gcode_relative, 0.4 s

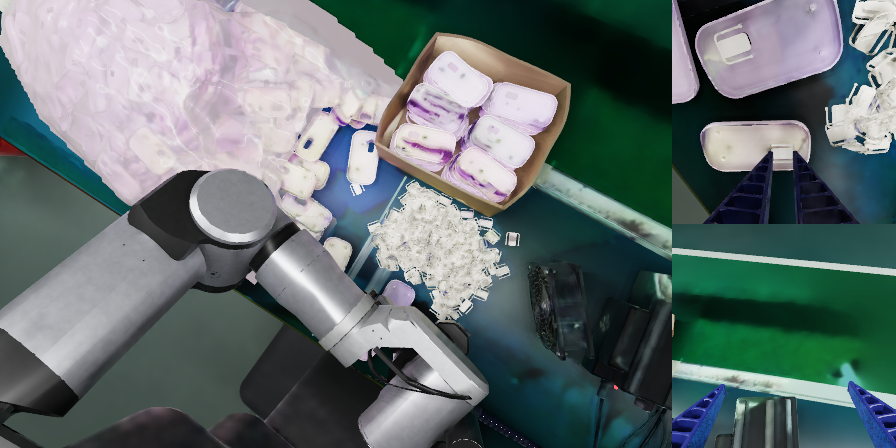R 442 -322 244, 80 20 -57, 26 -97 2, 103. L 178 -65 14, 0 -1 -100, 99 -17 0, 19. Camera 318 46 754, -10 17 -98, 57 -80 -19

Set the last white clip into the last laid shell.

T2 G91 G1 X-0.8 Y-0.2 Z0.4 A0.0 B0.1 C0.4 S34.0
